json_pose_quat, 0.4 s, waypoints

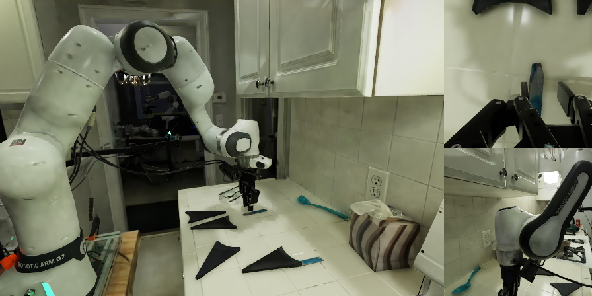R 557 232 35, -1 0 -100, -11 99 0, 38. Camera 282 -526 462, 22 95 -23, 97 -24 -4
{"arm": {"position": [0.557, 0.232, 0.035], "rotation": [0.004, 0.053, -0.999, 0.002], "gripper": 0.038}}

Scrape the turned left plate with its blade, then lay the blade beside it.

{"arm": {"position": [0.560, 0.229, 0.016], "rotation": [0.003, 0.044, -0.999, 0.001], "gripper": 0.037}}
